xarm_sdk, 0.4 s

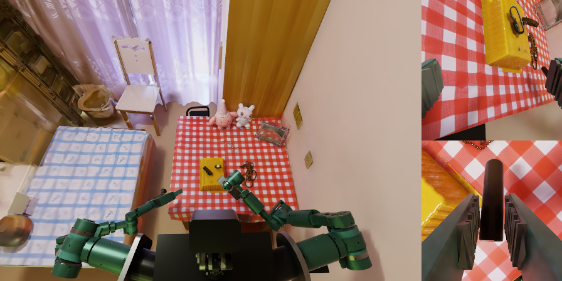R 390 -121 110, 29 -17 -94, -70 -71 -9, 19. L 359 208 148, 57 -62 -54, -6 -69 72, 79. Camera -95 8 1383, 55 -1 -83, -2 -100 0
right.set_servo_cartesian([389.9, -121.0, 109.9, -174.3, -18.9, -46.7])
right.set_gripper_position(207)
left.set_servo_cartesian([359.5, 207.9, 147.9, 126.7, -25.5, 25.1])
left.set_gripper_position(839)

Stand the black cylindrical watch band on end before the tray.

right.set_servo_cartesian([376.1, -95.3, 122.2, -175.7, 13.2, -74.0])
right.set_gripper_position(140)
left.set_servo_cartesian([359.2, 207.8, 147.8, 126.7, -25.4, 25.0])
left.set_gripper_position(850)
